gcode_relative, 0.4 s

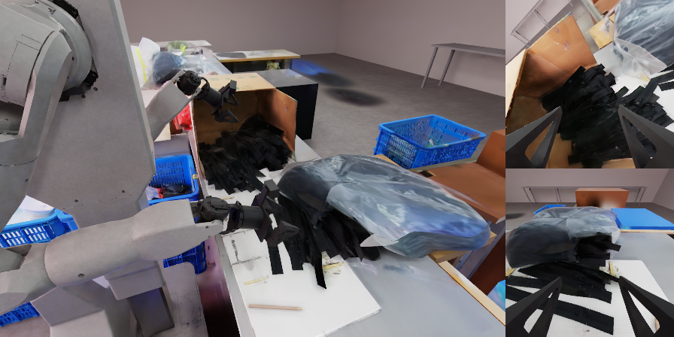R 438 -247 141, 93 -1 -36, -1 -100 0, 89. L 455 247 266, 79 1 -61, -33 -84 -43, 89. Camera 174 -689 628, 30 79 -54, 94 -35 0

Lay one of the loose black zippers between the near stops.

T1 G91 G1 X-1.4 Y28.6 Z-6.7 A-3.9 B2.7 C9.5 S39.8
T2 G91 G1 X-6.8 Y-24.0 Z0.4 A5.4 B0.3 C-8.2 S41.8
